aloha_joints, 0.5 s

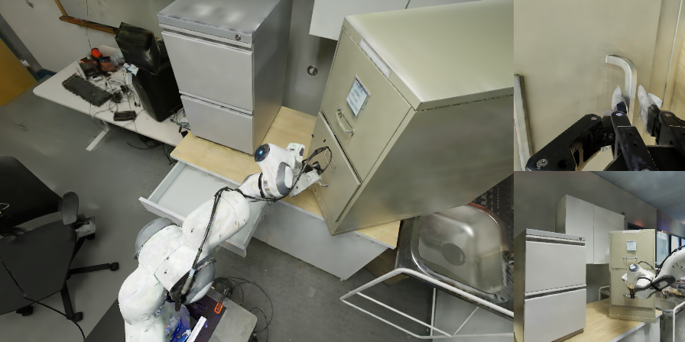R joints -41 19 26 -100 -57 147 -22, 733 -281 221, 50 -50 -71, -50 51 -71, 14. Camera 102 -346 1116, 49 28 -82, 50 -87 0
[-0.712, 0.334, 0.455, -1.739, -0.987, 2.562, -0.392, 0.18]

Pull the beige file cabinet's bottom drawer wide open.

[-0.716, 0.048, 0.489, -2.077, -0.938, 2.619, -0.294, 0.00]
